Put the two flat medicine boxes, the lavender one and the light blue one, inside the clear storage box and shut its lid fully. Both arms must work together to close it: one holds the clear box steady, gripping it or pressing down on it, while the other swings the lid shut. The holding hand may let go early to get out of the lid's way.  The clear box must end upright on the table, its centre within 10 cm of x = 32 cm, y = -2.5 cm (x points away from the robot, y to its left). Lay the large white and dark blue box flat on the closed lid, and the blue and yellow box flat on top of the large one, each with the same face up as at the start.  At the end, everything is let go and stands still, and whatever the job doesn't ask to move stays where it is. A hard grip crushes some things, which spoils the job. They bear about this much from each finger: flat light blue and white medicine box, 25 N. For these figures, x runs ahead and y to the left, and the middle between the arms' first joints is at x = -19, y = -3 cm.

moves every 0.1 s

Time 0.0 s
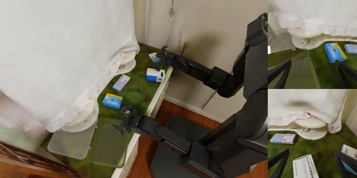C554 R531666429418534546549500587099e642664381 L476667327418536544546498589099e578665261

R492504498504498496500
R484508495508495491500
R469512490512491486500
R460514490517488483500
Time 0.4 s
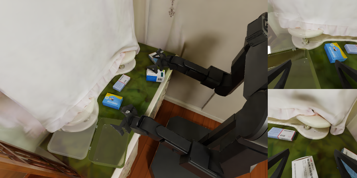C554 R524669427420540545541482589099e636664385 L476667327418536544546498589099e578665261

R457517491518487481473
R459520491517486480473
R460521491517485480460
R461520493518485480471
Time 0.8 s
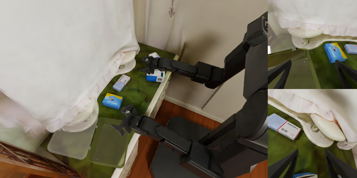C554 R508675423424551541515453587050e621661397 L476667327418536544546498589099e578665261

R461521493517485481460
R461521493517484481468
R463522494517484481472
R463521496517484481489
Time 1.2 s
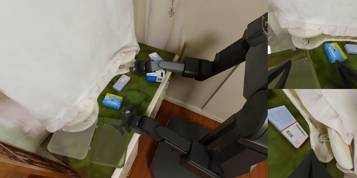C554 R492681419429560536482435574000e604654407 L476667327418536544546498589099e578665261

R464522496516483481500
R462522494516482481500
R462522493515482482500
R460523486513481482500
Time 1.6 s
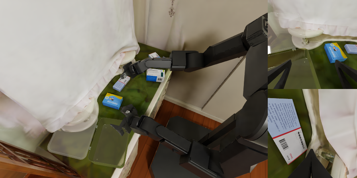C554 R477688418436569533449429550000e585642413 L476667327418536544546498589099e578665261

R468519485511484485500
R477517491509489488500
R491514497505494493500
R500511499503499495500
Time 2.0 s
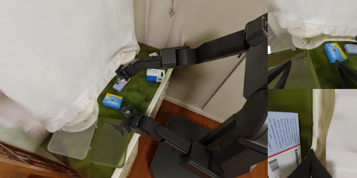C554 R469692416440574531436433536000e570632410 L476667327418536544546498589099e578665261

R501505499
R500504496
R499502494
R498500493
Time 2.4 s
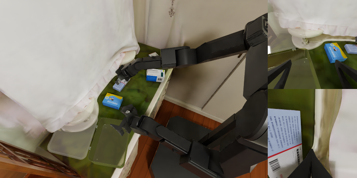C554 R469693416441574532435433536000e570632410 L476667327418536544546498589099e578665261

R498500494
R499500497
hold
hold
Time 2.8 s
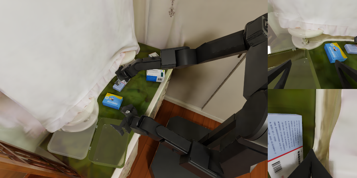C554 R469693414441574531434433535000e569632409 L476667327418536544546498589099e578665261

hold
R495509503
R490517505
R496519503
R503515501
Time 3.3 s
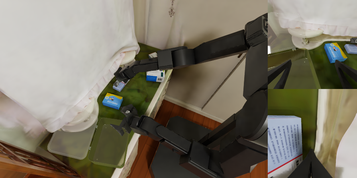C554 R466698416441574532435433535000e565630406 L476667327418536544546498589099e578665261

R514510497
R521506491
R524504484498499502500
R527503494
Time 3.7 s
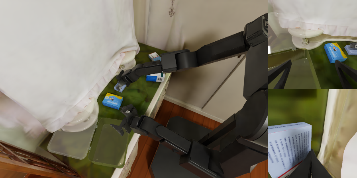C554 R471699409440574532434432533000e571636407 L476667327418536544546498589099e578665261

R527502497
R527502494
R527503492
R528504493
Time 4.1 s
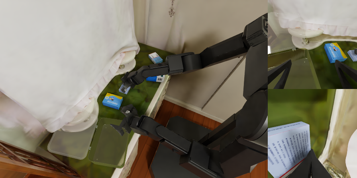C554 R479698404440573532435432533000e580642408 L476667327418536544546498589099e578665261

R528504494
R529504494
R526496497498501499515
R522488499498501499515
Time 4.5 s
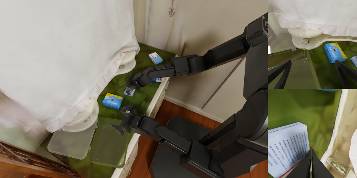C554 R487697400441574531434433533008e588647409 L476667327418536544546498589099e578665261

R518478502498501501540
R517472502498501501540
R511480505499501502534
R504489507499501502515
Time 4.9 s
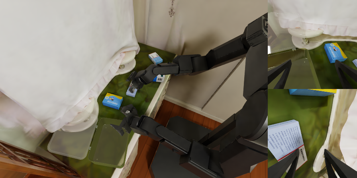C554 R491689398440574531434433533057e592648410 L476667327418536544546498589099e578665261

R505500509500502500505
R505502509
R505502509
R505502508
R505502508
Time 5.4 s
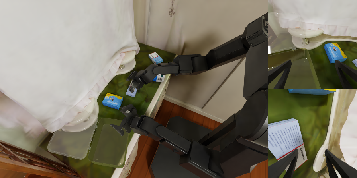C554 R492689399440574531434433534059e592648410 L476667327418536544546498589099e578665261

R504501506
R501499502
hold
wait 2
R501496499494497500500 L499502487498498496500
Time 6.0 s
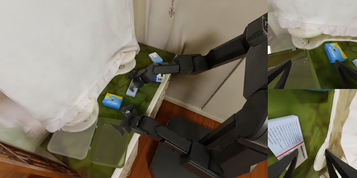C554 R492689399441575529434434535059e594648412 L476667326418538543546498589099e578665260

R502492499489495501500 L498504474495496492500
R503487506484493500506 L494500453493492487473
R504485506479490498506 L492500436491489483473
R503488510480490495522 L489498427491487483460
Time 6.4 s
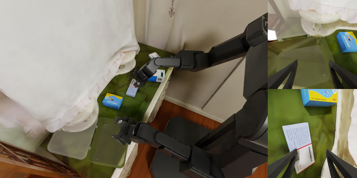C554 R496688396442581498426448542069e596645417 L476672308427562529535498594066e576664255

R499488513480491493519 L490499427492488482464
R500497512482492488523 L490500429493489481474
R504506513484492484514 L487497430493488481494
R505509512486491480508 L487497446495490486500
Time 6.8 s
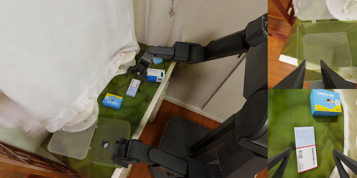C554 R498686397459585466413473541095e590636423 L474674281445583511520500598033e569660245

R505509512490491477500 L489502459497493490500
R502508506494493480500 L496505480499496493500
R500508497497494484500 L495502490e492493487
R500507491499496491500 L496499498e494494490
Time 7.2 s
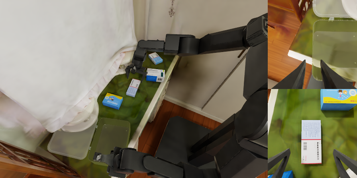C554 R500687401482588455406498534095e577624426 L473674273451587507514500599033e566658241

R499506495501498495500e487490497 L497499498
R499502497e494493500 L500502500
R499501499 L500503501
R497498499 L500503500
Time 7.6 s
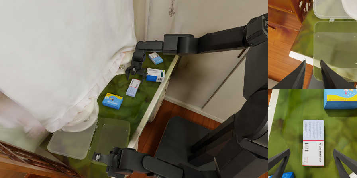C554 R501689400485588455406500533095e575623425 L472674273451587507514500599033e565657240

R497499499
R498499498
R498500497
R499500495
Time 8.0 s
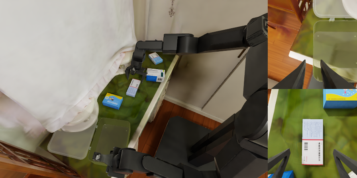C554 R501688400485588456406501533095e574622425 L472674273451587507514501599033e565657240

R499500497
R499499497
hold
hold
R497510495 L498509501500501500500
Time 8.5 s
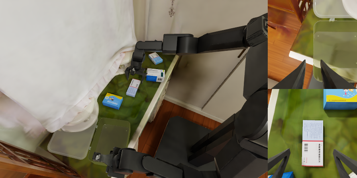C554 R500689399484588455405500533095e573622424 L472675273450587507515500599033e565657240

R495520491 L497518502
R498528492 L498526501
R501528494 L499527501
R503519501 L501520502e501499497
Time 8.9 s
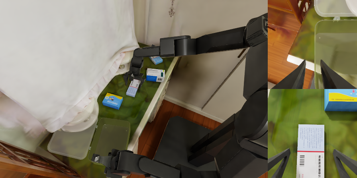C554 R498697395485588454405500532095e569621421 L469681273449586507515501599033e565657240

R503511504 L503514503e501498497
R501507504 L503509503
R501506502 L502507497
R501506500 L502507497
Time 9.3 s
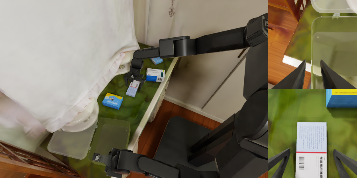C554 R498700395485588455405500532096e568621420 L469684275450586508515500599033e564657240

R501506501 L503507498
R501505502501500500460 L503506498499501499467
R501503503502500500460 L504505499500501499467
R501502503501500500460 L503504498500500499480
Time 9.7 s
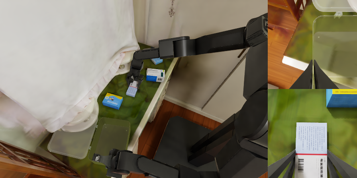C554 R498700395485588455405500532061e567621419 L469685274450586508516500599003e564657239

R501501501500500500460e499496502 L503503498
R502502502501500499460 L503503498
R504503505502500499460 L503503498
R502502506501501500460 L503503498
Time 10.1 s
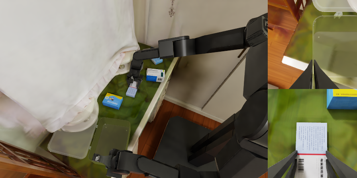C554 R498700394485588455405500532054e567620419 L469685274450586508516500599003e564657239

R502502504 L503503498
R501501502 L503503498
R501501502 L503503499
L503503499
R501501502 L503502499
R502501502 L503503498
R502501502 L503502499
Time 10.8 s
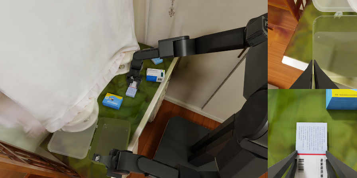C554 R497700394484588455405499532054e567620419 L469685274450586508516500599003e564657239

R502500502 L503503499
L503502499
L503502499
L503502499
L503502499
R500489500 L509498495
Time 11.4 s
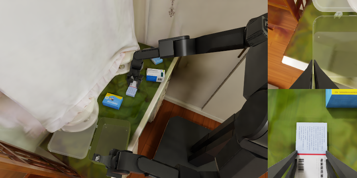C554 R498700395485588456405500532054e568621420 L469685274450586508516500599003e565656239

R500478500 L515493492
R504465497499502502490 L526488498499502500498
R509460492498503502490 L531482504500503501498
R516461487496503504490 L533480526501507502498
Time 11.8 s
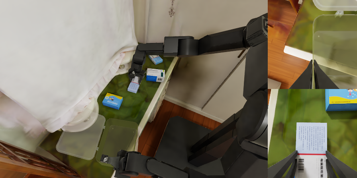C554 R502688395486590458407502536054e578626425 L480684273454588507518501598003e572656236

R521464489497504504490 L531480543502510503498e513503503
R525466492498505504490e541511518 L528483565503512504498e505508515
R529469497500504503490e539499525 L527485575503514504498
R536472501505501501490 L523487579504512504498
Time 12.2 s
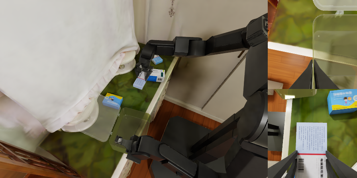C554 R512675395480588458411501545054e593631431 L492683291455588512531503595003e576658241

R532469493500502502490 L521489580504510503498
R531477488500500502490 L516489583505509503498
R526482492501500502490e524489518 L515491582505509502498
R515489494e513485516 L513493577504508501498
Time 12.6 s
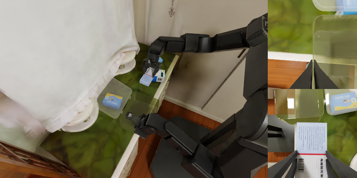C554 R523667393478588458412501548054e604630437 L501683319456588518542502591003e576664257

R508496498 L509493571503506502498
R497495497 L506493562503503502498
R496495497 L505495554503502501498
R497497496e496492504 L502495542
